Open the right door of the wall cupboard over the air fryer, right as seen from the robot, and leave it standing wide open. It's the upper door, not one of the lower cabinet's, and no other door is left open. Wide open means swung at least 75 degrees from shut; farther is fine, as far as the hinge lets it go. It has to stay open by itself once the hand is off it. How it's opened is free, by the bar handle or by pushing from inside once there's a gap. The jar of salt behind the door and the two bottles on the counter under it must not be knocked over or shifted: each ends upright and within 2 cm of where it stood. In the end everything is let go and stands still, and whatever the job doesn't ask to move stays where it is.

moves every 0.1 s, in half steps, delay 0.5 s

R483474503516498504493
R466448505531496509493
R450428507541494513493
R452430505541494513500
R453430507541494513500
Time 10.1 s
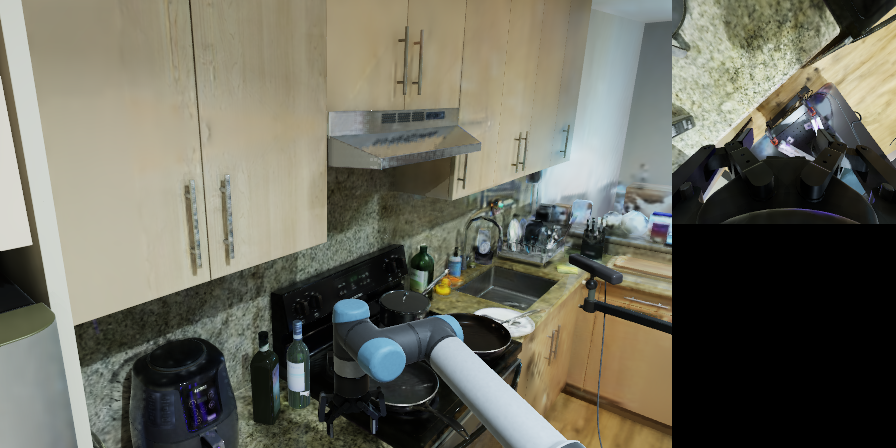C517 R512687459502600497599498512085

R453432507542494512500
R453434507540494512500
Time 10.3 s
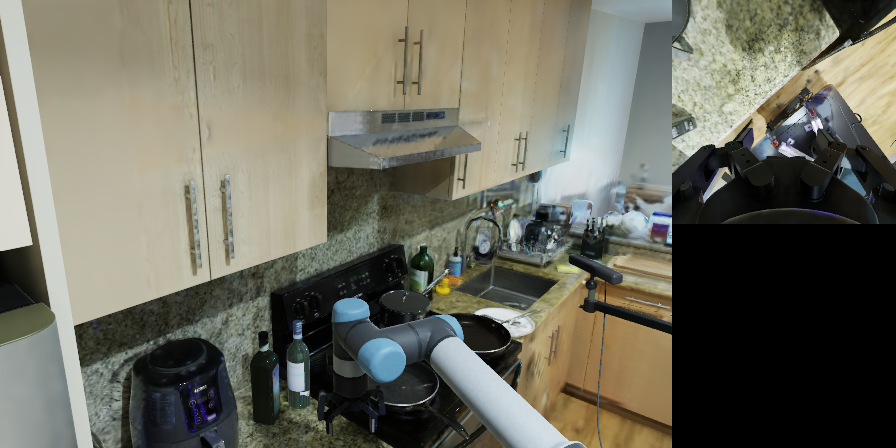C517 R510685459501600502599499512082

R453436507540494512500
R456436507540494512500
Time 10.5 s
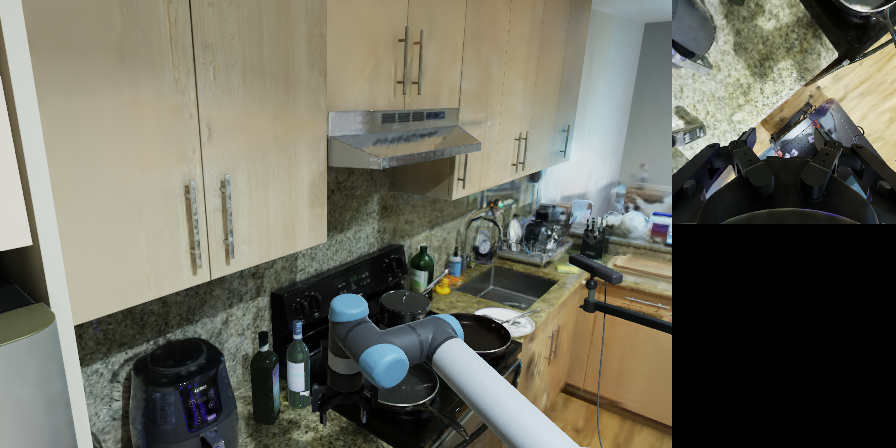C517 R506678460496599515599501514078

R456438507542494512500
R458440508542494512500
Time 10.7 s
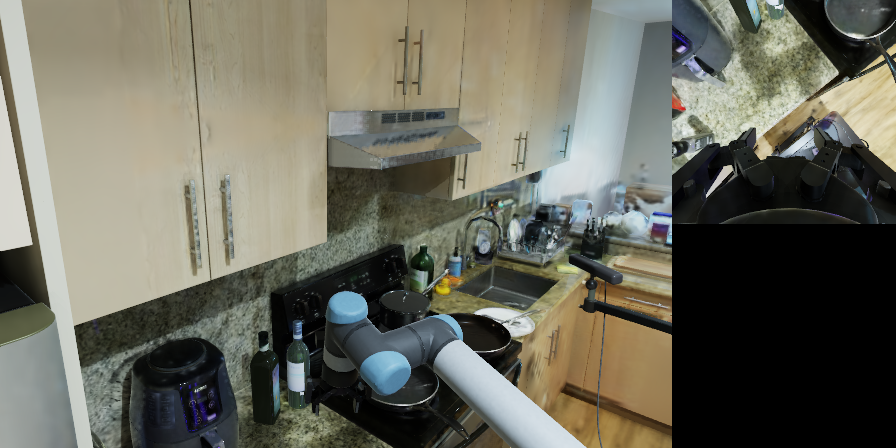C517 R501670461491595531599504517078

R456444510540494512500
R457446511540494512500
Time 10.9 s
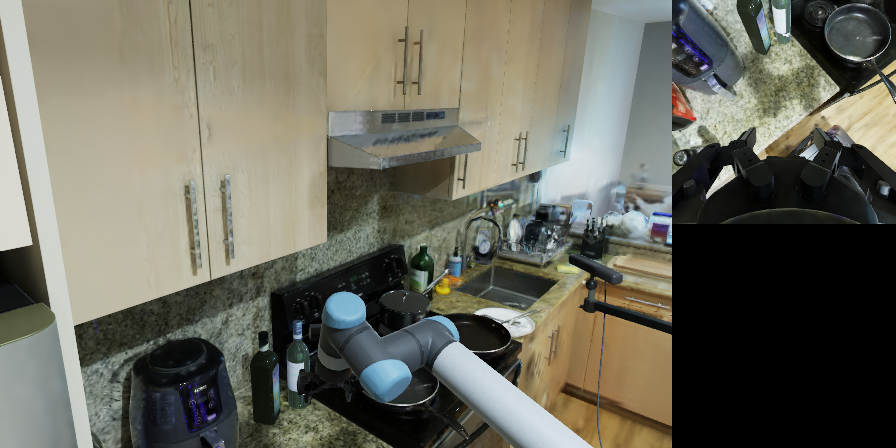C517 R497666462488591540598505518078

R457448511540494512500
R459450512541494510500
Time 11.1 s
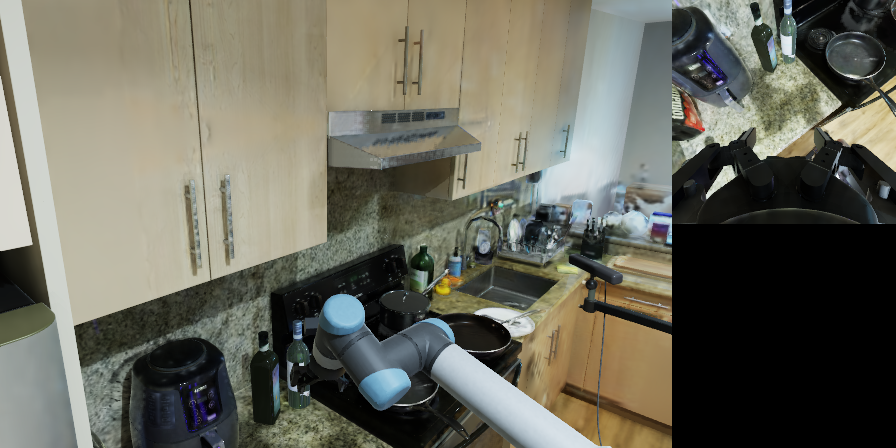C517 R493659463484584552598506521078

R457450514540494509500
R457454514540494509500
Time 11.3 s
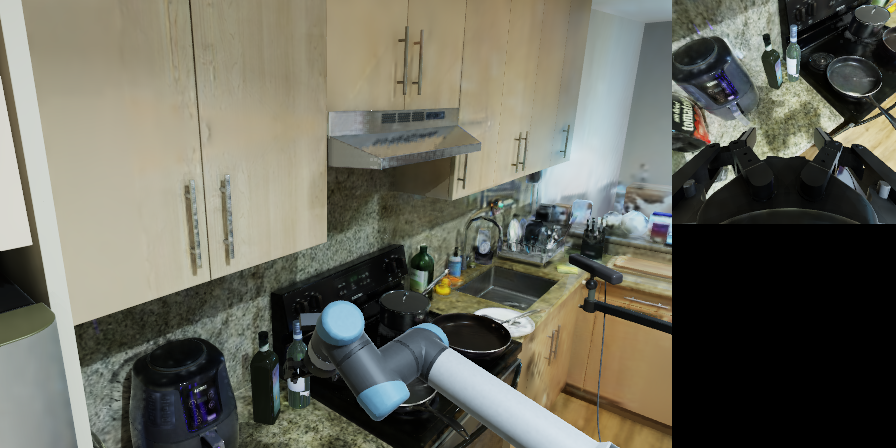C517 R490653464479575562597507523078

R457454514540494512500
R459456512540494512500
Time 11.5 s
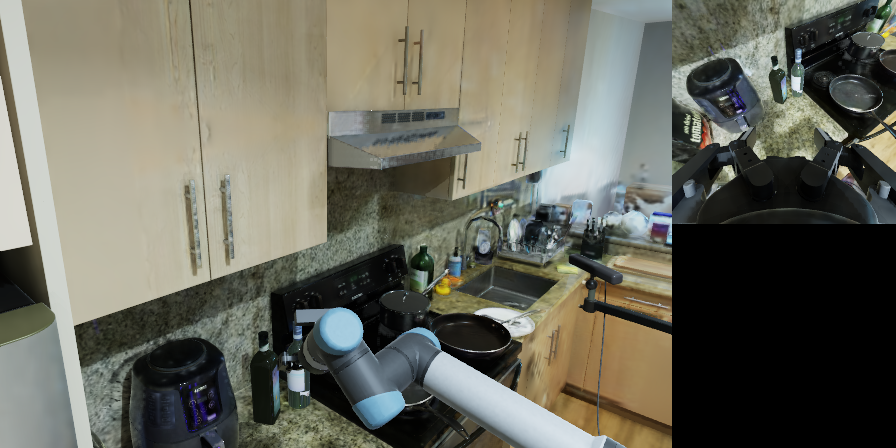C517 R485646466474563573596508526078

R460456514541494510500
R459458515540494509500
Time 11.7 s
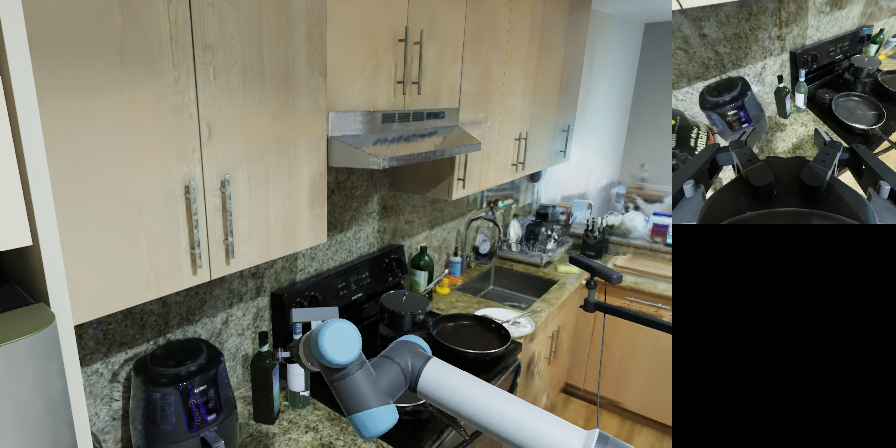C517 R482642467472555579596508528078

R460460517540494509500
R460460517540494509500
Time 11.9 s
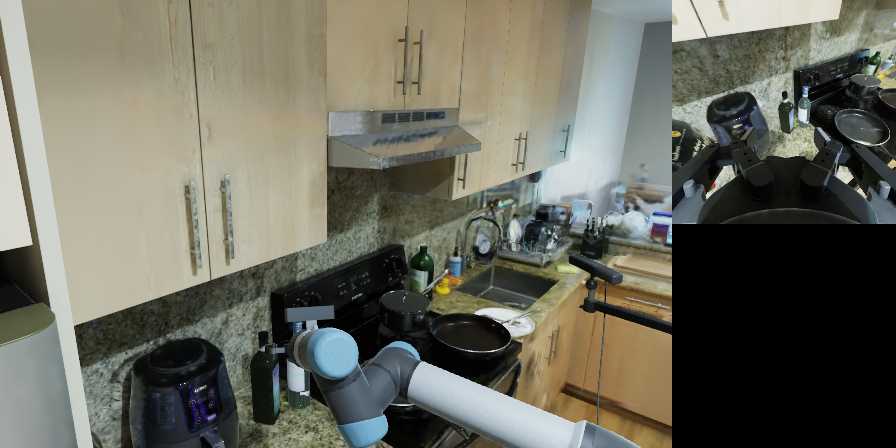C517 R479636469469543585595508531078

R462460518541494510500
R462462518541494510500
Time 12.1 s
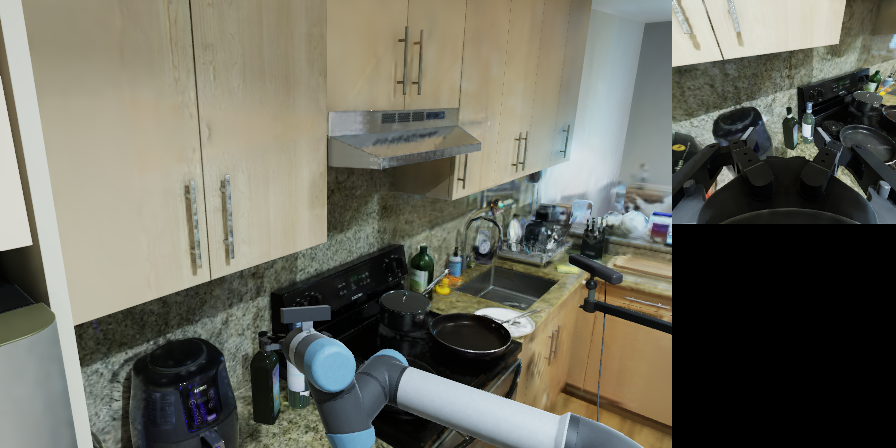C517 R474630470465527590594508534078

R463460520540494512500
R466460522541494510500
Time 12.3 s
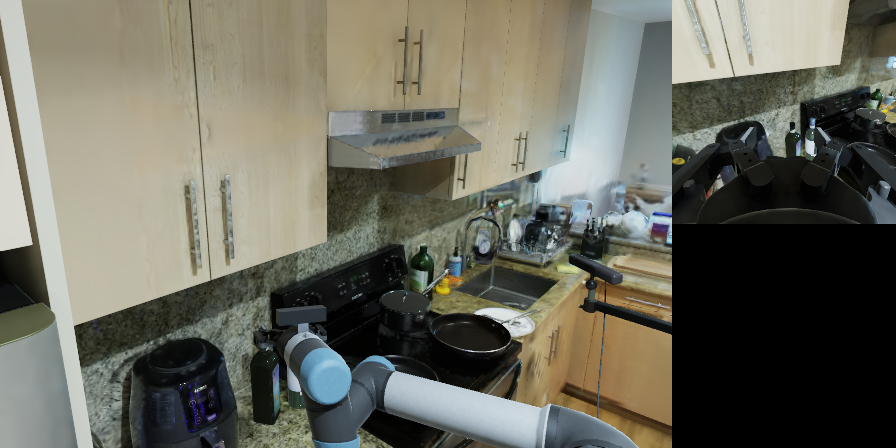C517 R471625472463514592593507536078

R467460527541494510500
R480478520525498506500
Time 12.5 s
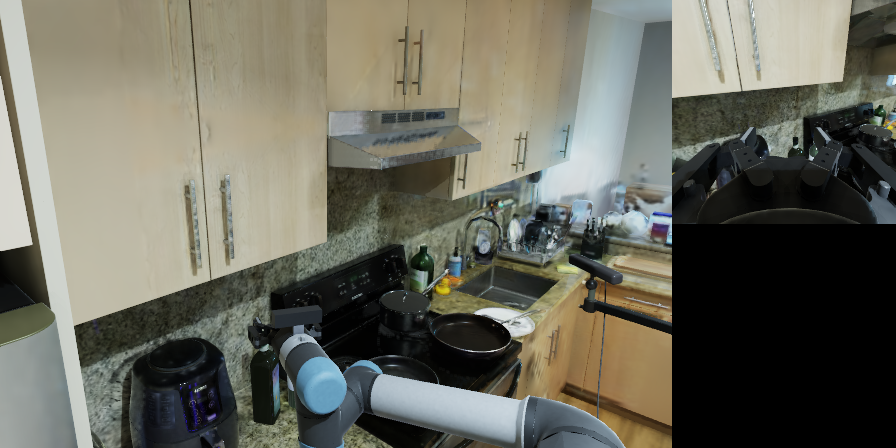C517 R468621474461500592592505539078

R490492513510500501500
R500504506
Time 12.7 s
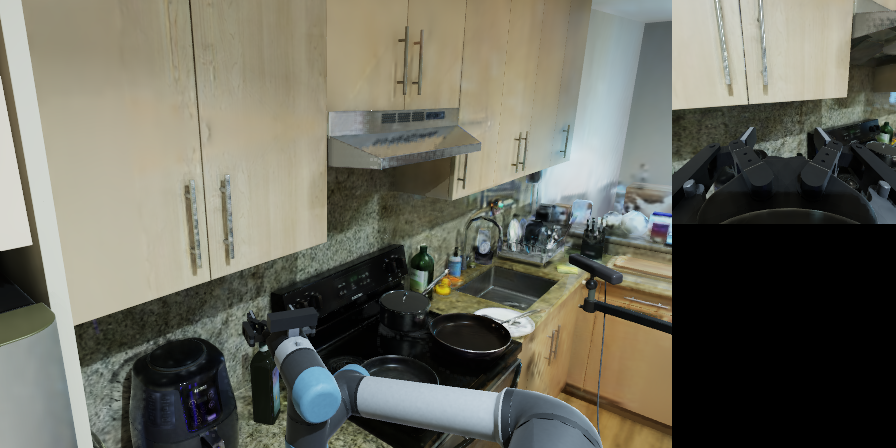C517 R465618475460490591591504541078

R499504504
R500504503
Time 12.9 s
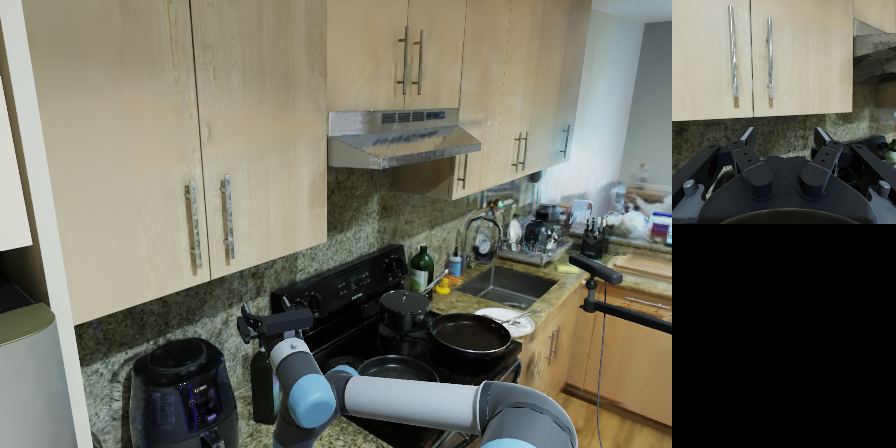C517 R461613477458473587590501543078

R500504503
R500504503
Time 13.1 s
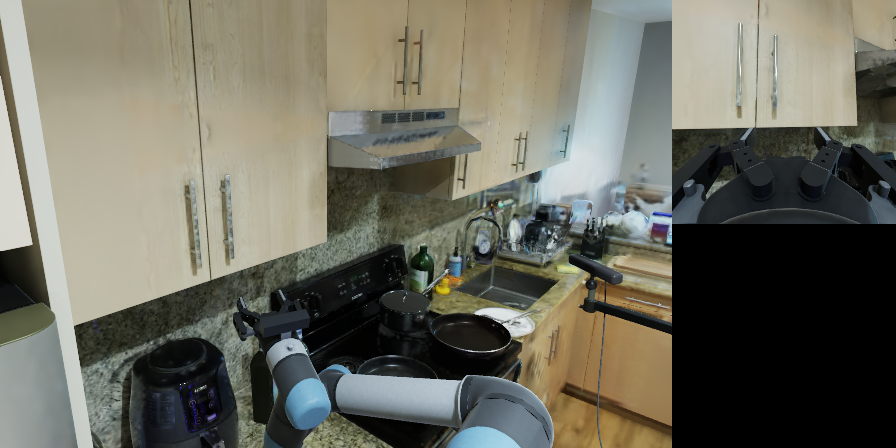C517 R460612478459469586590500543078

R500504503
hold
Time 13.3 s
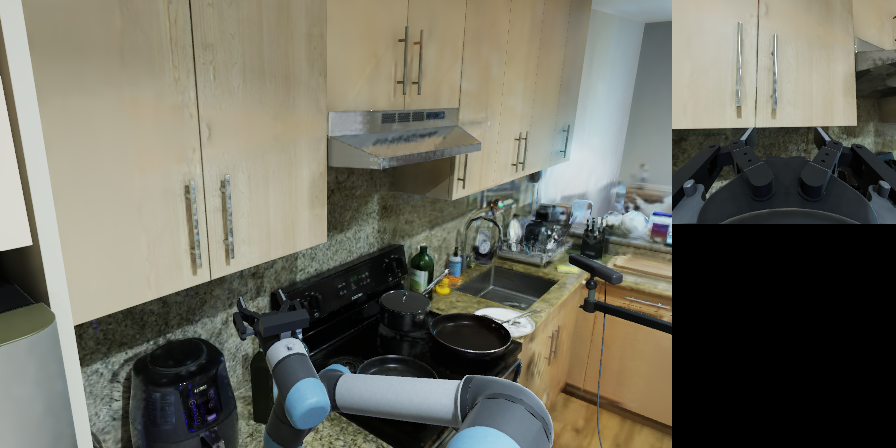C517 R460612478458469585590500544078

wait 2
R487472524507504504500
R474442545516508507500
R463416559523510509500
R461416558523510509500
R464416561523510509500
R467418563521512510500
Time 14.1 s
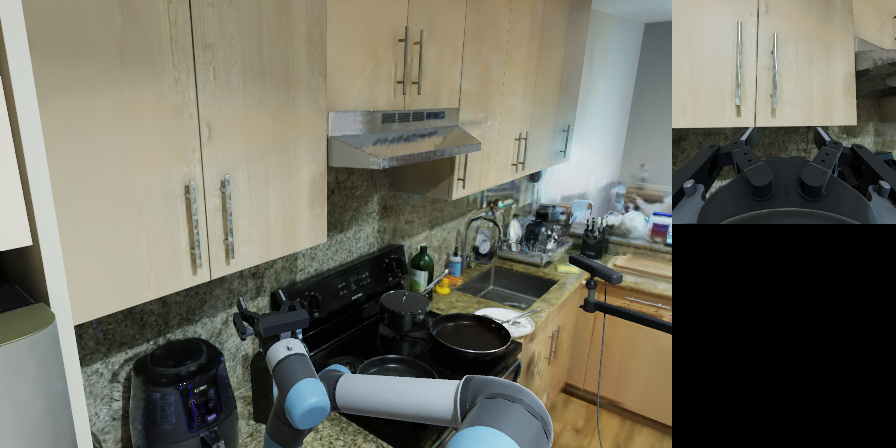C517 R460612478459469586590500543078

R471420568521512510500
R473424572521512510500
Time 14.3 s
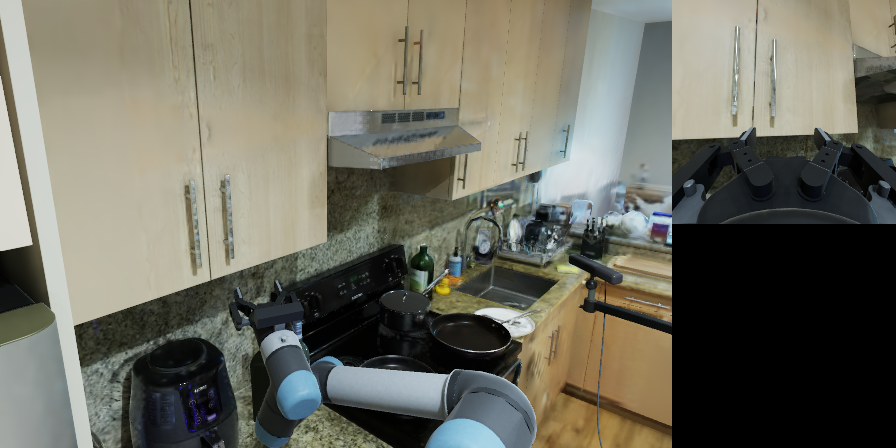C517 R457606483462463585591500541078

R481442561514506506500
R488458545507502501500
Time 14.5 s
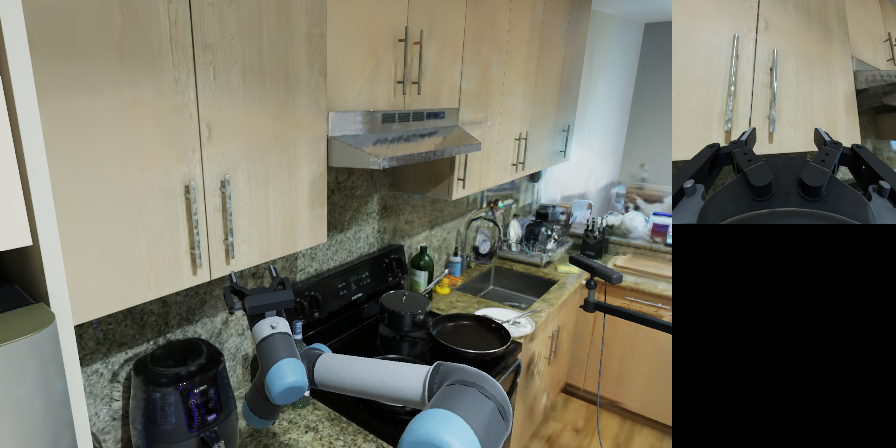C517 R453596490467455583593499537078

R494474528
R496478524
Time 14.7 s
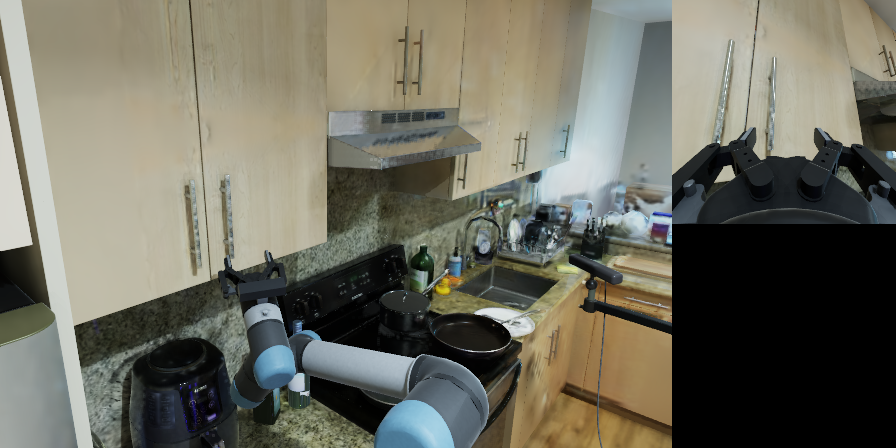C517 R451591494470450581594499534078

R496484518
R497486514
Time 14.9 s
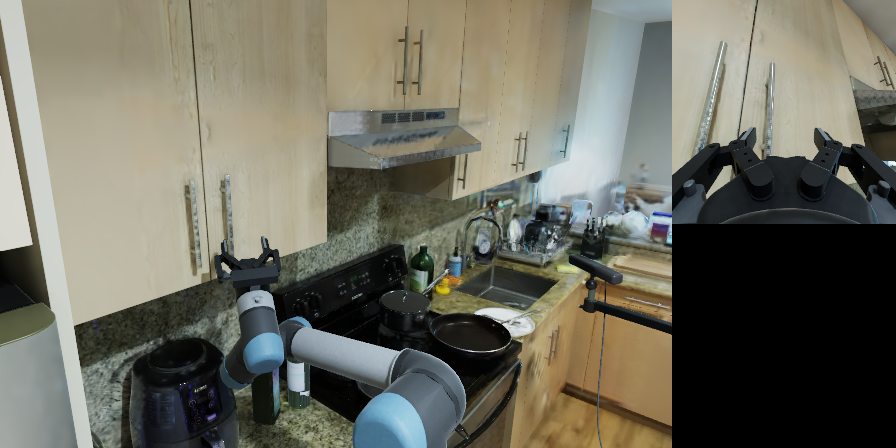C517 R448585501474444579595500531078

R499492507
R500494503
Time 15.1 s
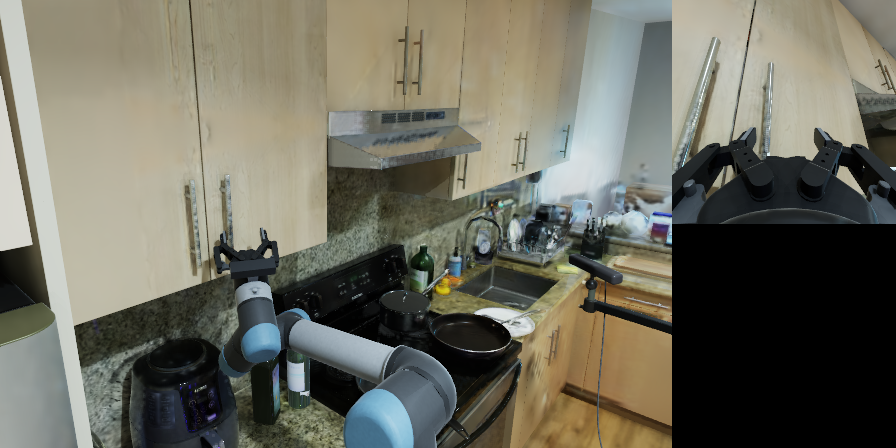C517 R447582505475443578595500531078

hold
hold
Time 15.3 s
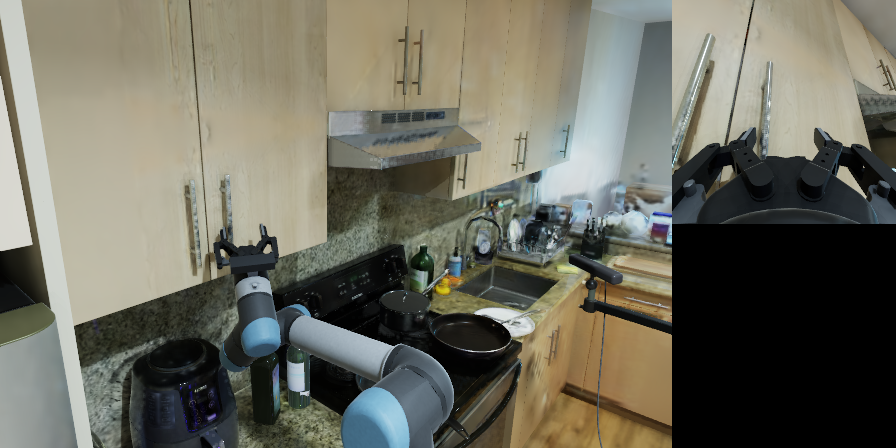C517 R447580507475443578595500531078

R509498497501512501500
R517498494501524501500
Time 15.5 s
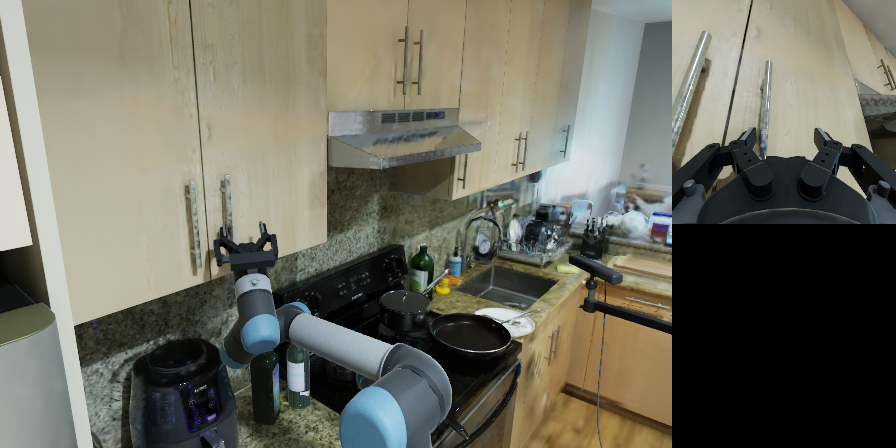C517 R447579508475443578595500531078

R523498489500522500500
R523498483499508501500
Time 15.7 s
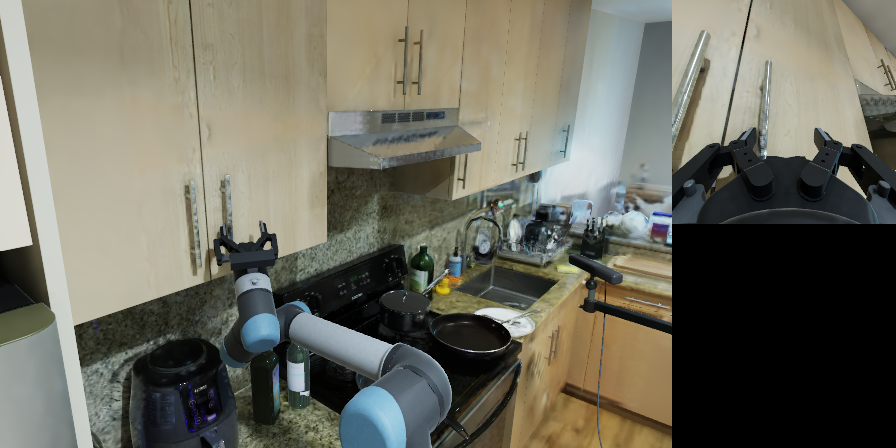C517 R447579508475443578595500531078

R524498479
R527498476
R531496478
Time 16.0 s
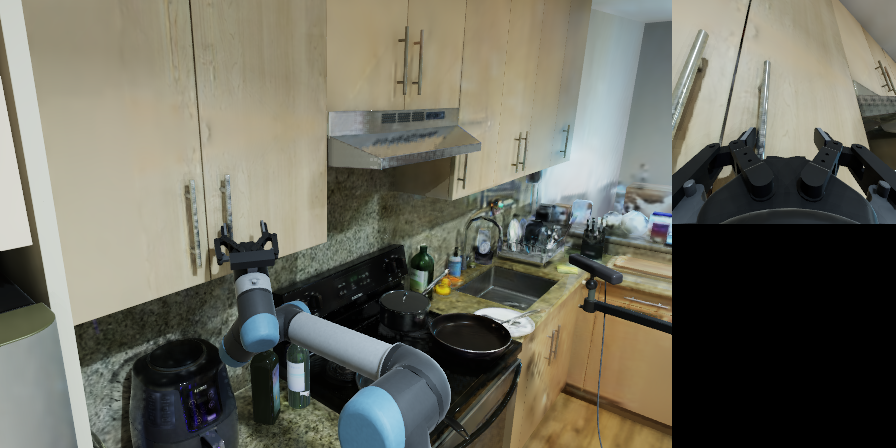C517 R448579508478442579596500527078

R531496478
R533494479
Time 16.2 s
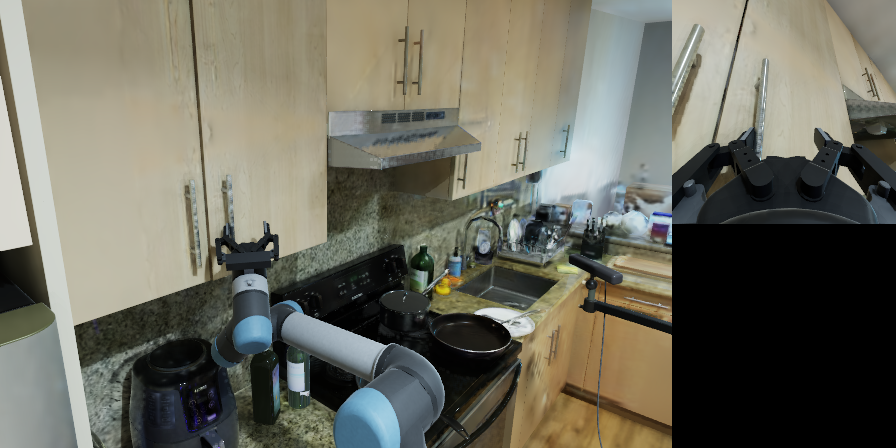C517 R450579508483443580598499520078

R534494478
R536494479
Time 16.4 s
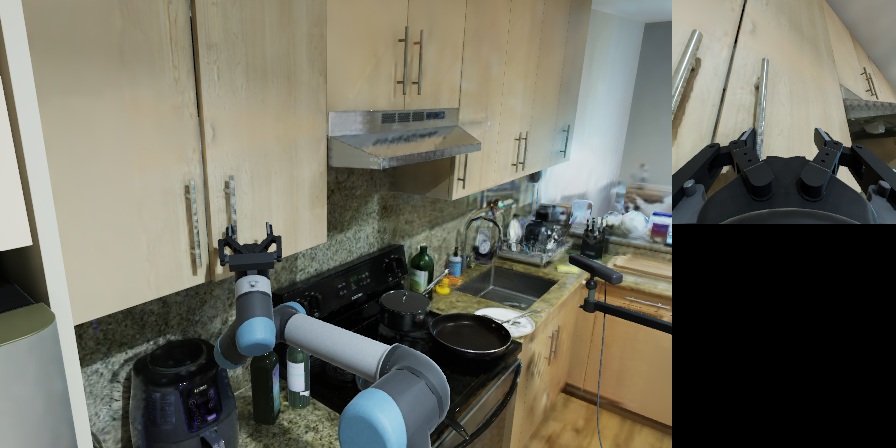C517 R451579506483443580598500521078

R534494478
R534494480
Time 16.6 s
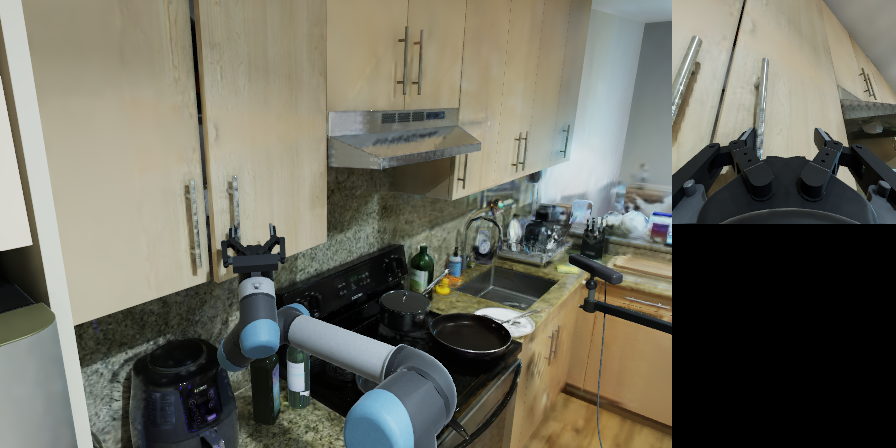C517 R454579504483443580598500521078

R535494482
R537494483501498501500
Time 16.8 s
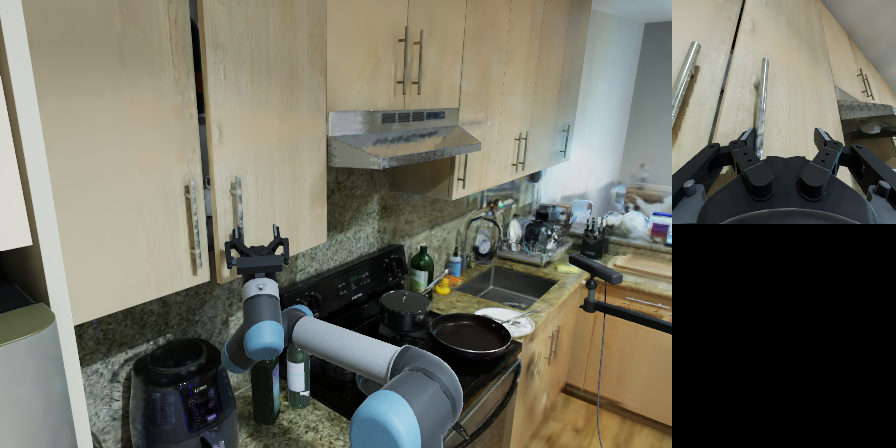C517 R457579502483443580598500521078

R537494483
R537494483
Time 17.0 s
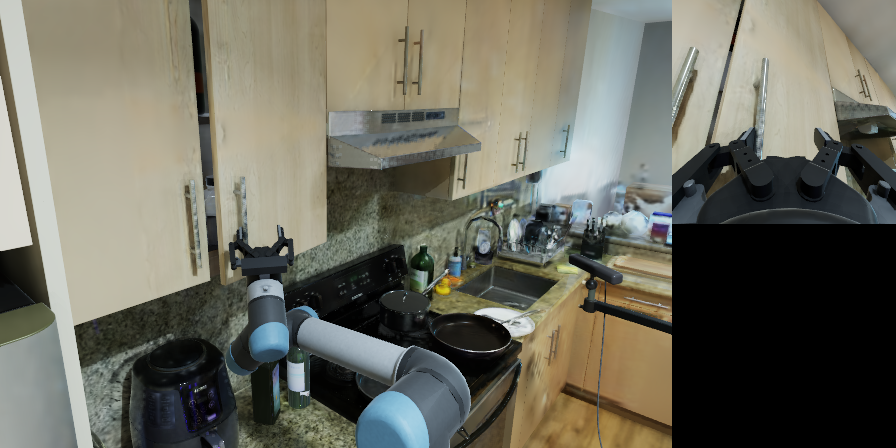C517 R459579501483443580598500521078

R537494483500498500500
R537496483
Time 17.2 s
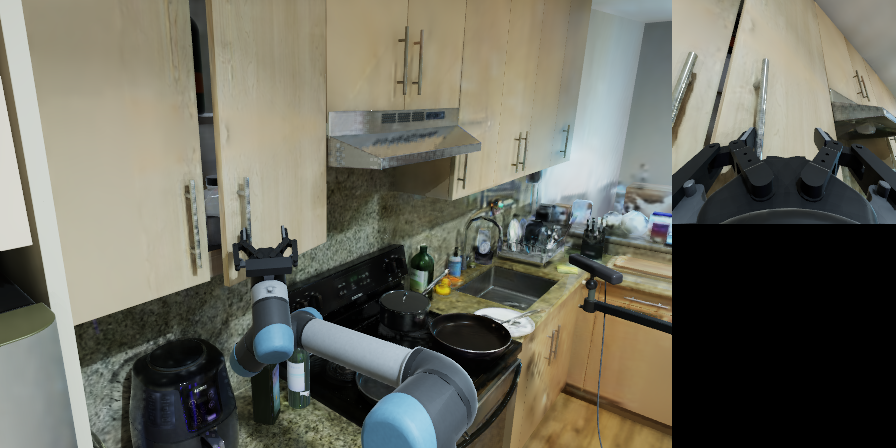C517 R462579499483443580598500521078

R537496483
R535496485501496501500
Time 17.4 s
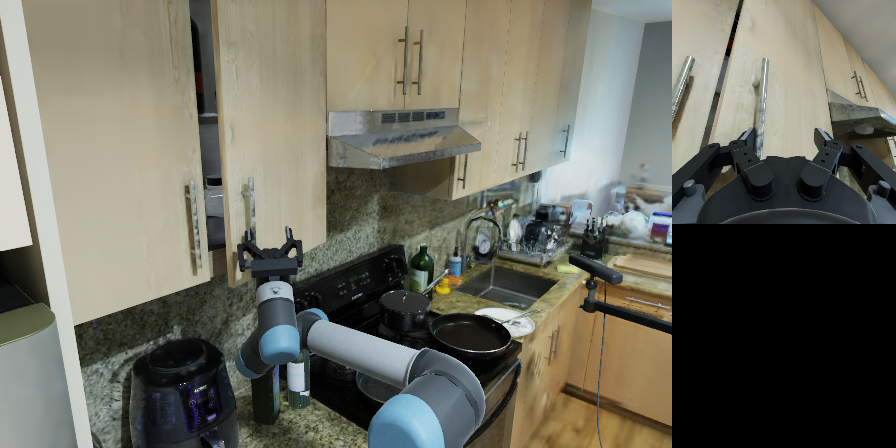C517 R464579499482443580598500521078

R535494488501494501500
R537494489501492501500
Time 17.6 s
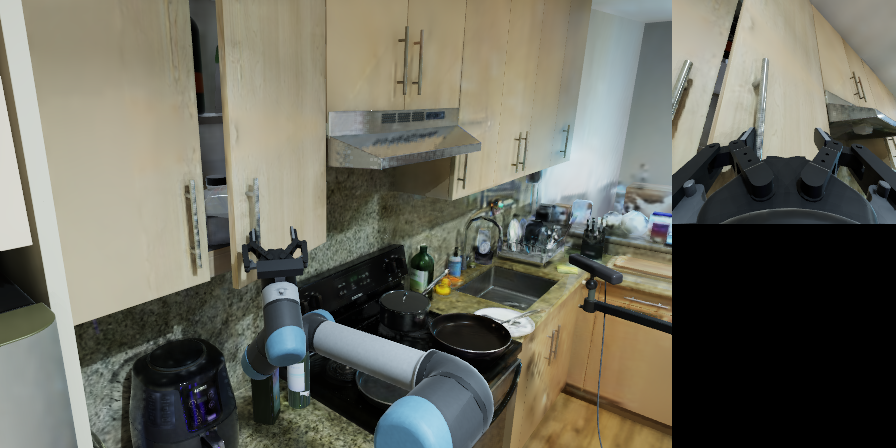C517 R467579497482443580598500522078

R537496489501492501500
R537496489500492500500
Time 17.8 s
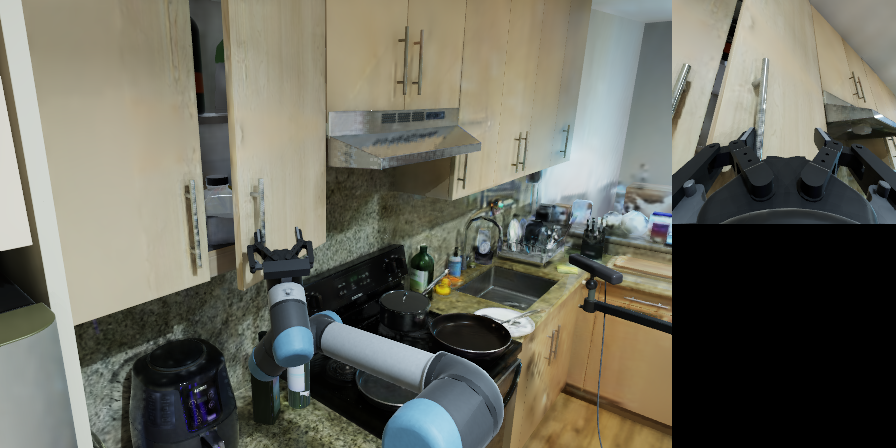C517 R470579496481443580597500523078

R537496489500492500500
R537496489500492500500
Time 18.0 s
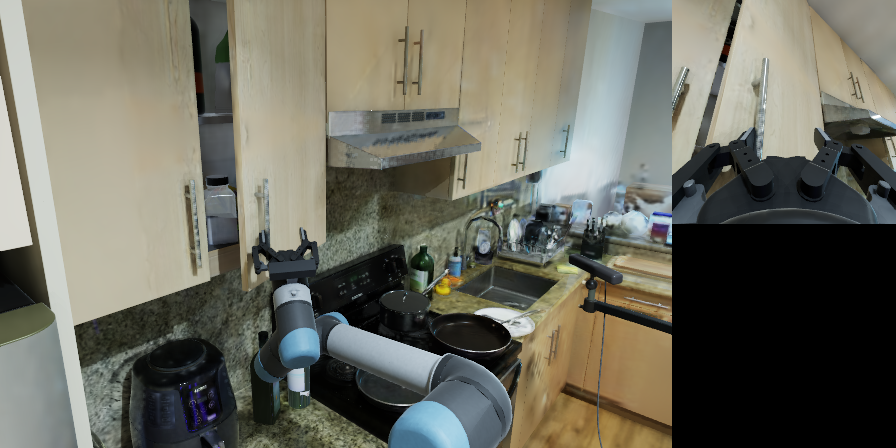C517 R472579495480443580597500524078

R534496489501492501500
R534496492501492501500
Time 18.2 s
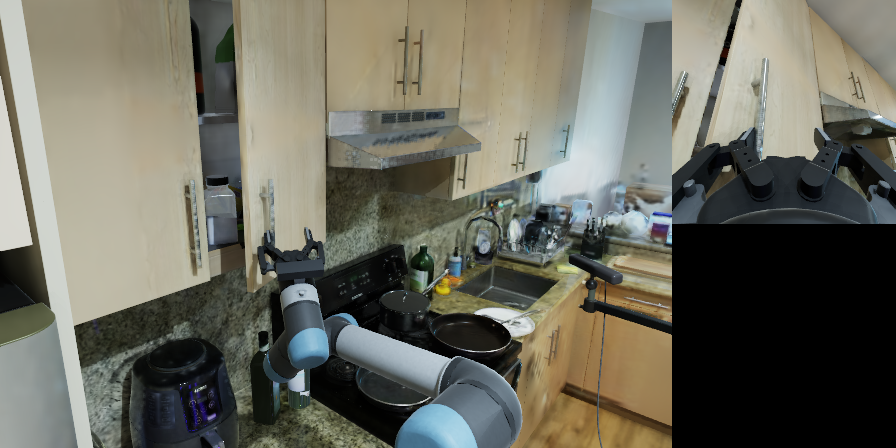C517 R476579494478443579596500527078

R535496493501492501500
R538498493500490500500
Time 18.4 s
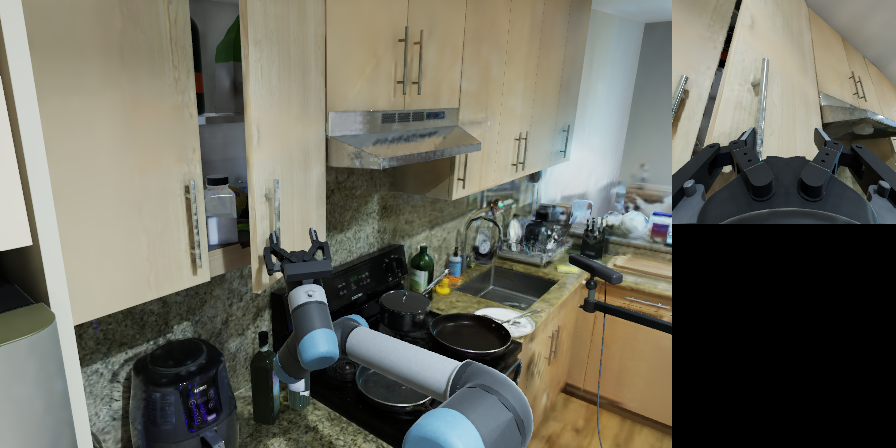C517 R478579494476443579596500529078

R535498493500490500500
R535498493500488500500
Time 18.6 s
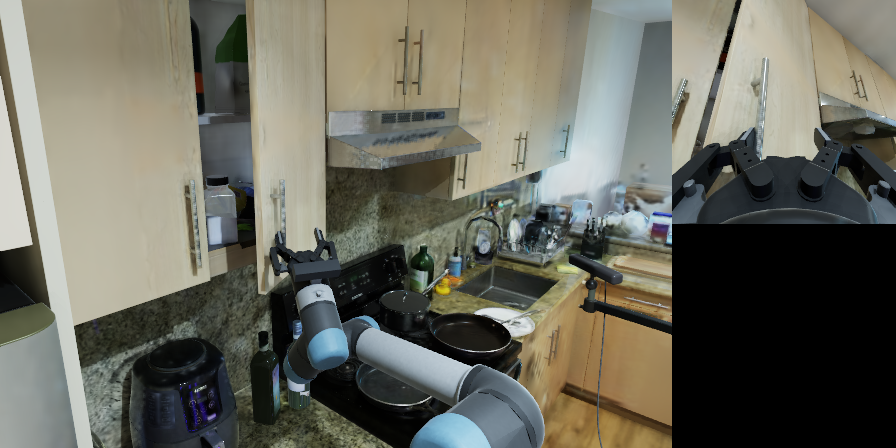C517 R481579493474443578595500531078

R534496495500488500500
R535498493500488500500
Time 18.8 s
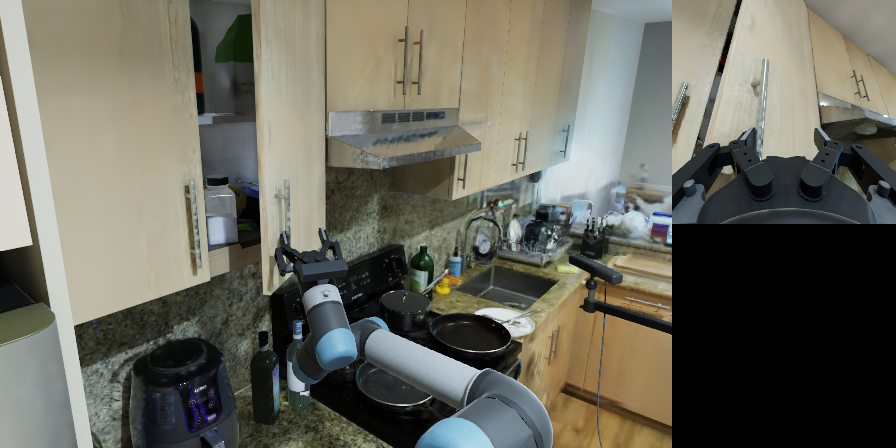C517 R484579493472443577594500534078

R534498495500490500500
R534498495501490501500
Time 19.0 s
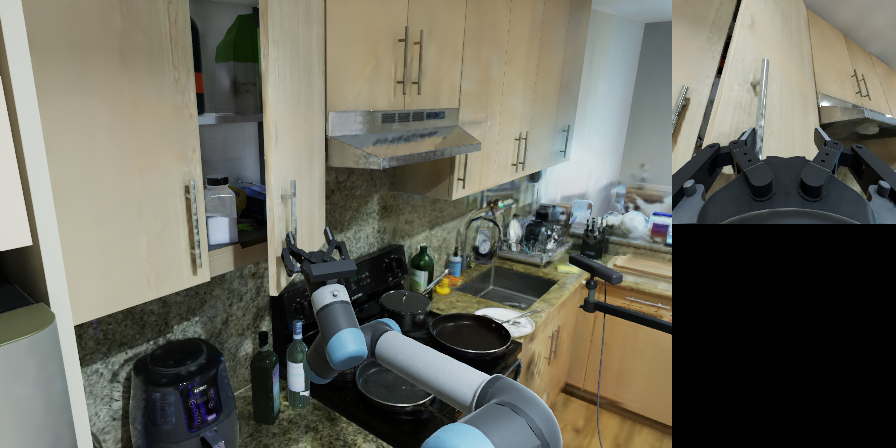C517 R487579493470443576593500537078

R534498497501490501500
R534498497501490501500
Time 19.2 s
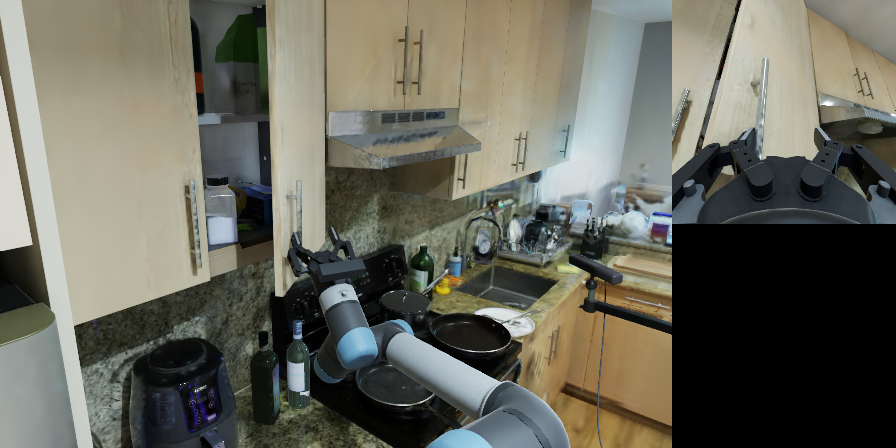C517 R490579492467443575592500540078

R535498499500490500500
R534498497500488500500
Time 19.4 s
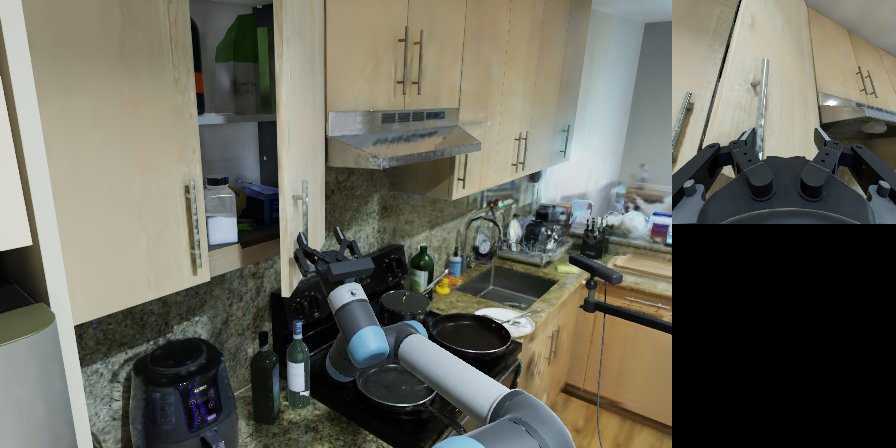C517 R493579492464443574590500544078

R534498497500488500500
R534498497500488500500
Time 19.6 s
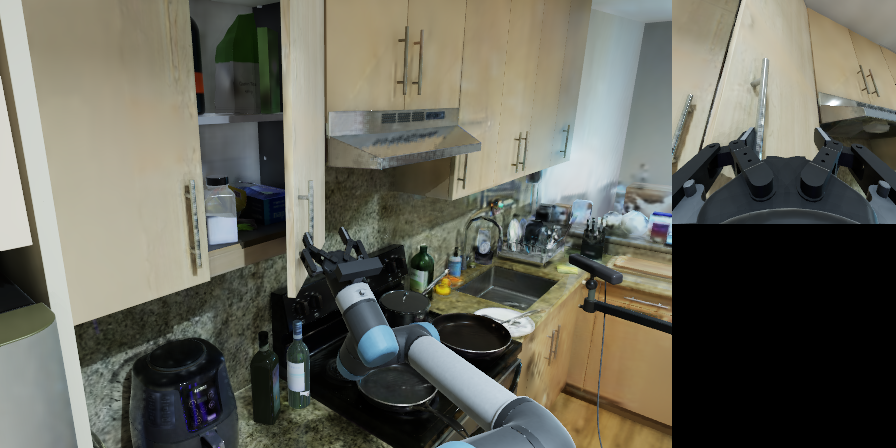C517 R496579492462443573589500546078

R534498497500490500500
R533498499500490500500
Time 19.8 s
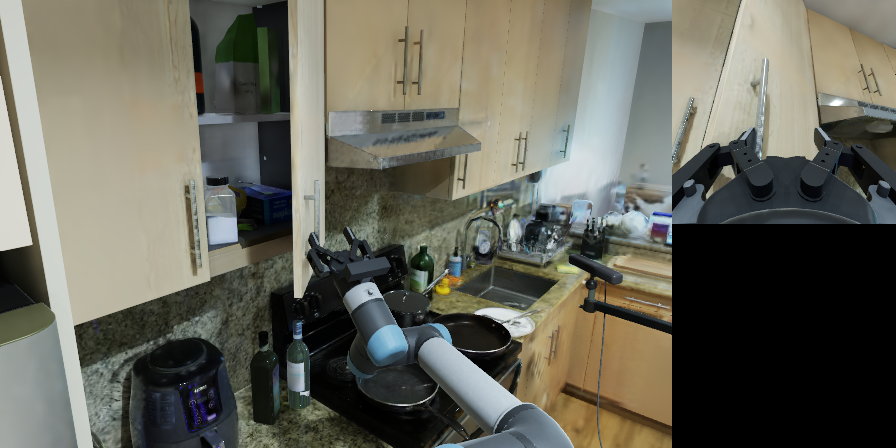C517 R499579492459443571587500550078

R531498500501488501500
R531498503501488501500
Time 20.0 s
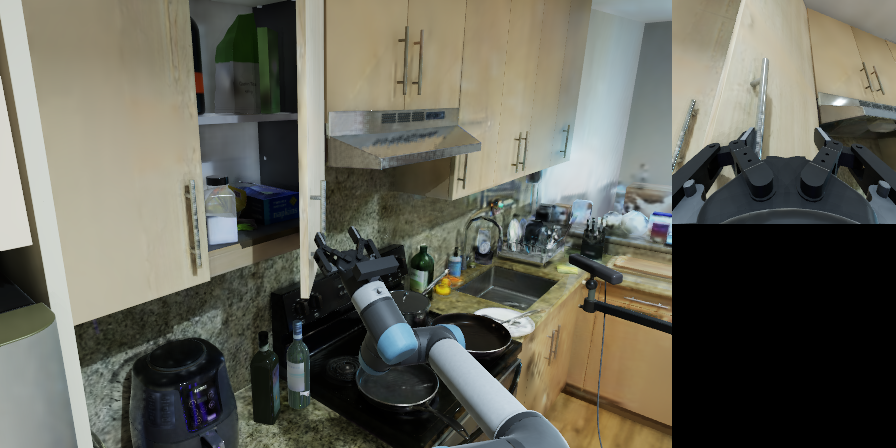C517 R502579493456443569585500553078

R531498503501488501500
R531498503500490500500
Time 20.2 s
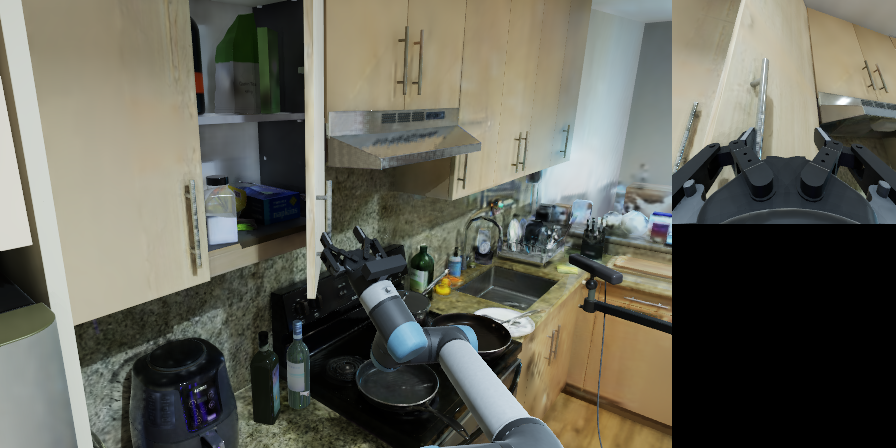C517 R505579493454443568583500556078

R531498503500490500500
R532498504501490499500
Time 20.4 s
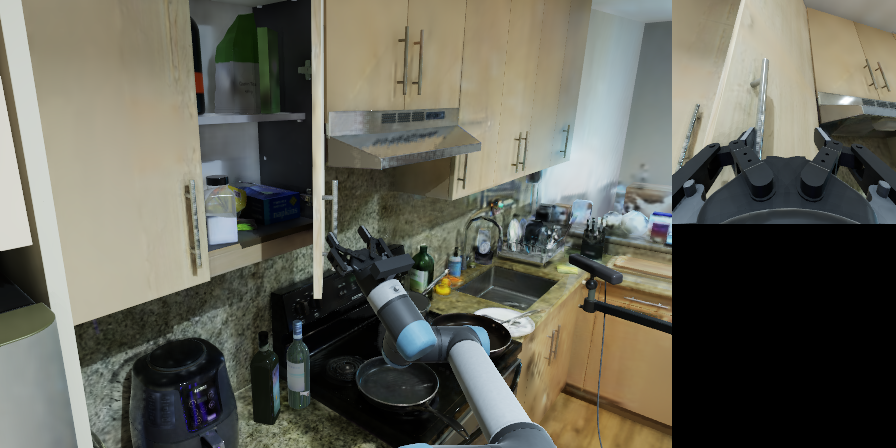C517 R508579493452443567581500558078

R530496504501488499500
R530496507500488500500
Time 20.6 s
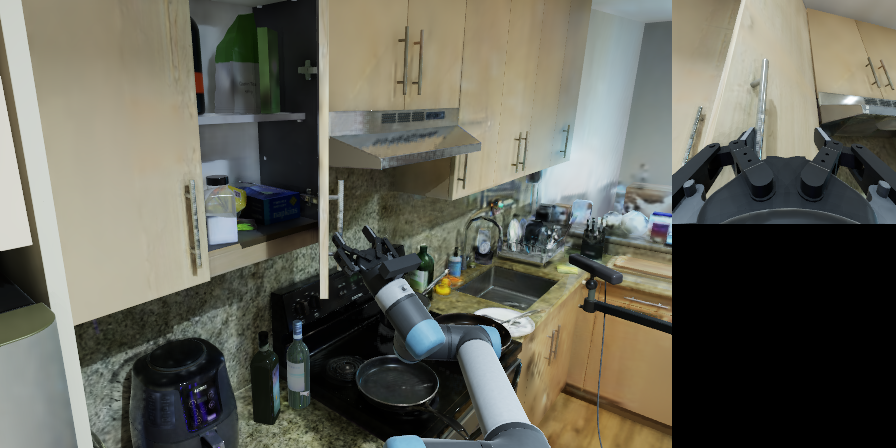C517 R510579494450443565579500562078

R530498507500488500500
R530498510500490500500
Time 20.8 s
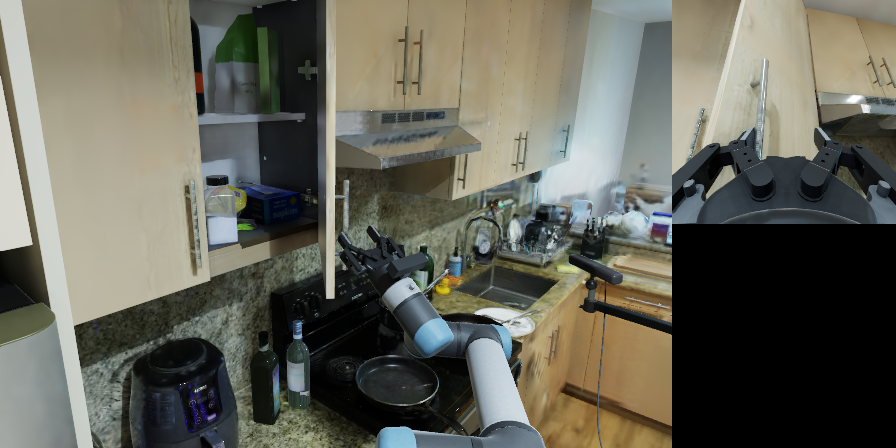C517 R514579494447443563576500565078

R530498510500490500500
R530498510500488500500
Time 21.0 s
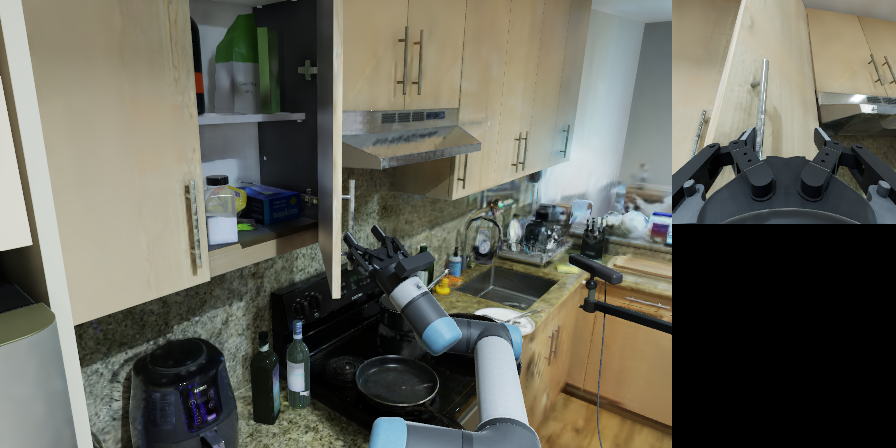C517 R516579495445443561575500567078

R531498512501488501500
R531498512500488500500
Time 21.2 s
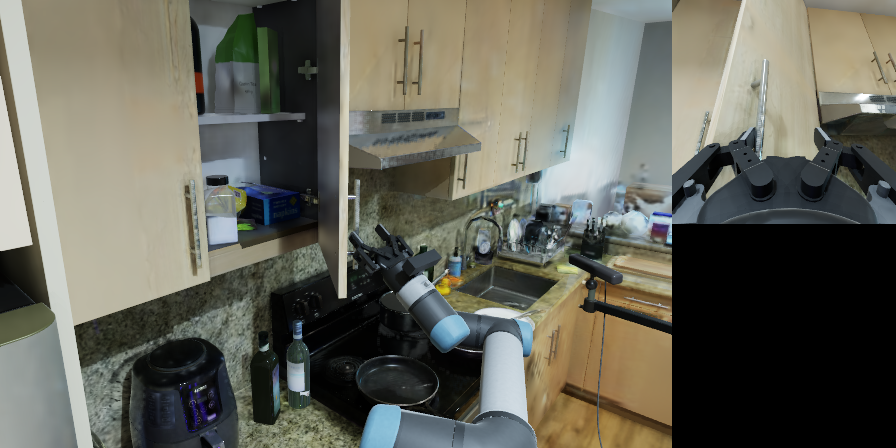C517 R519579495443443559572500569078

R530498510500490500500
R528498512501490499500
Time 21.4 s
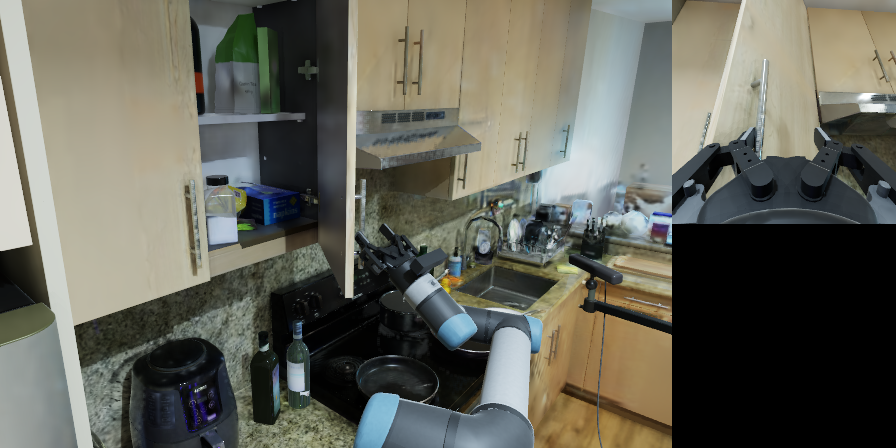C517 R522579496441443557570500572078

R527500513501488499500
R528500514500488500500
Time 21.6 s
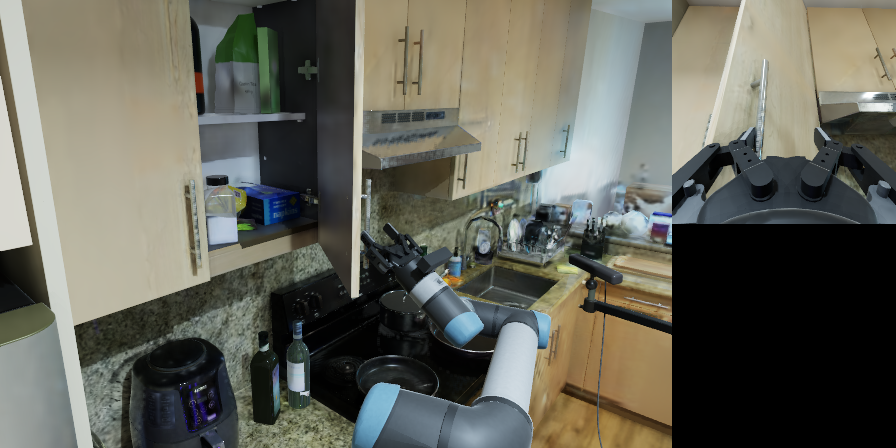C517 R524579497439443555567500574078

R528500514500488500500
R528498514500490500500
